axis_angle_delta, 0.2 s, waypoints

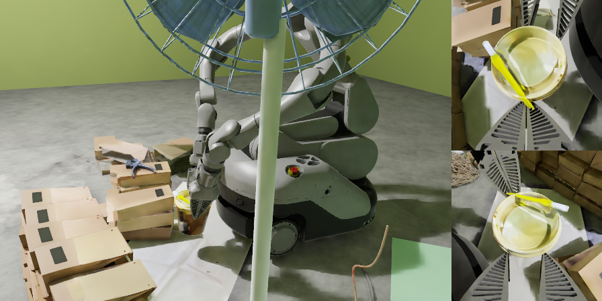R 442 3 215, 26 43 -86, 86 -50 1, 61. L 494 151 205, 14 -37 -92, -98 9 -18, 0. Camera 834 1425 936, -32 -88 -34, -94 34 0

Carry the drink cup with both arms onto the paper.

right position: 0.2 1.7 -0.2; rotation: 0.81 0.44 -0.40 1.1; gripper: 6.2
left position: 0.1 1.3 -0.3; rotation: -0.15 -0.98 -0.12 1.3
